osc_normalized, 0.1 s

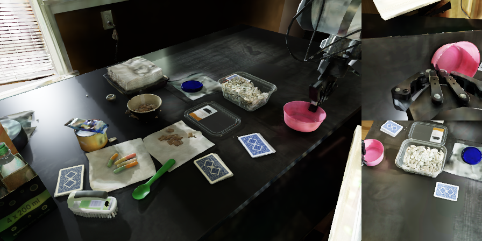R 247 248 41, -24 9 -97, -91 33 26, 5. Camera -510 199 490, 63 49 -60, 58 -81 -5

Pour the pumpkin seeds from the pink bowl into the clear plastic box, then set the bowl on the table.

[-0.002, 0.002, 0.004, 0.000, 0.000, 0.000, 1.00]
